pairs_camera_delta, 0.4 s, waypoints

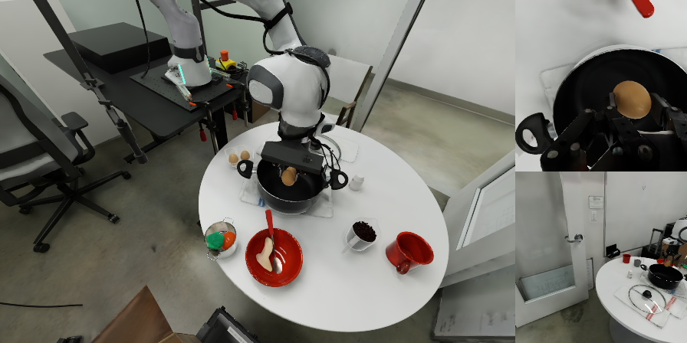R 96 11 615, -1 66 76, -93 -29 24, 40. Camera 631, 1 -66 -75

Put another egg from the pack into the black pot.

position x=+0 y=+40 z=+46 rotation rx=-0.1 ry=-0.1 rz=+0.1 grip=-40
